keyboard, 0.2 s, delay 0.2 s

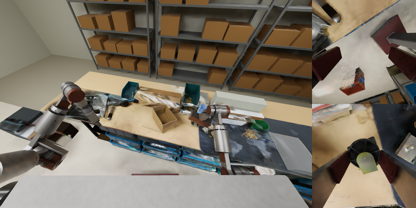R 332 765 470, 4 96 29, 88 11 -46, 49. L -411 631 401, 4 100 -1, 72 -3 -69, 84. Base. Camera 830, 0 74 67, 100 -1 0

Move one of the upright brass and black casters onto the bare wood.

R> a1 f6 w4 x43
